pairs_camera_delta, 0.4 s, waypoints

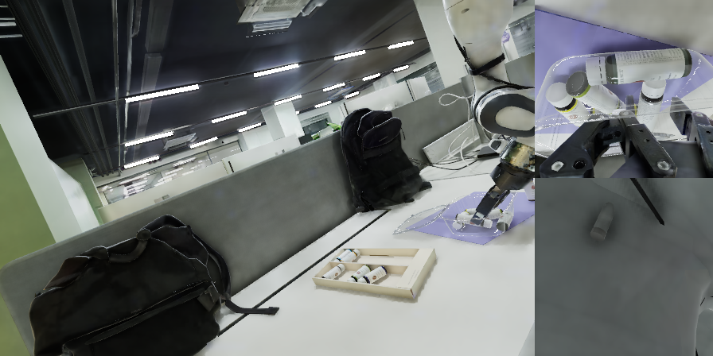R 575 107 715, -16 84 52, -79 21 -58, 38. Camera 391, -38 -93 -6

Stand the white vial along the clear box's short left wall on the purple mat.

position x=+1 y=+7 z=+2 rotation rx=+0.0 ry=-0.1 rz=+0.0 grip=-1
